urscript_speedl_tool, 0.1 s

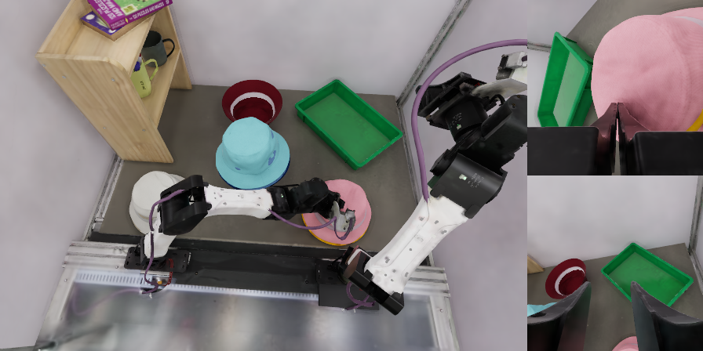R 345 428 421, 1 5 100, 95 31 -2, 40. L 234 813 358, 87 44 22, -20 72 -66, 0. Camera 958, 0 88 47, 100 0 0

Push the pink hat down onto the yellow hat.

speedl(in_tool([0.000, 0.000, 0.000, 0.00, 0.00, 0.00]), a=5) # right
rq_move(133) # right
speedl(in_tool([0.051, -0.065, -0.041, 0.01, 0.02, 0.02]), a=5) # left
rq_move(255) # left
